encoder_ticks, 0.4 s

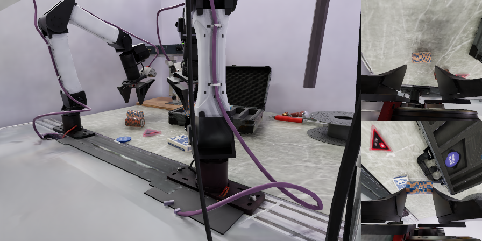R joints 45 97 79 -56 -3 -26, 246 -68 114, 16 24 -96, 95 -32 8, 70. L joints -6 81 57 -47 -3 -9, 273 284 86, 32 2 -95, 7 -100 0, 87. Camera -373 -551 264, 73 64 -26, 66 -75 -1
2559,3154,2945,1416,2015,1748,70,1985,2975,2694,1514,2011,1948,87

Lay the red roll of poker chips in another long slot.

2449,3227,3058,1335,1968,1494,58,1985,2975,2694,1514,2011,1948,87
